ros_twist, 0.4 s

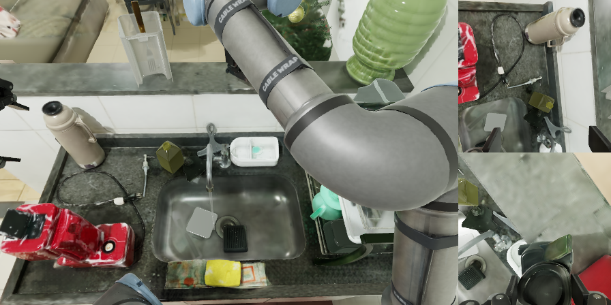R 729 -86 399, 4 4 -100, 80 -59 1, 56. L 367 323 536, 46 -1 -89, 88 -11 45, 87. Camera 83 -30 901, 55 -2 -84, -3 -100 1

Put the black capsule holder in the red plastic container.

right_twist: {linear: {x: -0.010, y: 0.000, z: 0.046}, angular: {x: 0.06, y: -0.05, z: -0.33}}
right_gripper: {position: 0.015}
left_twist: {linear: {x: 0.000, y: 0.000, z: 0.000}, angular: {x: 0.00, y: 0.00, z: 0.00}}
left_gripper: {position: 0.087}
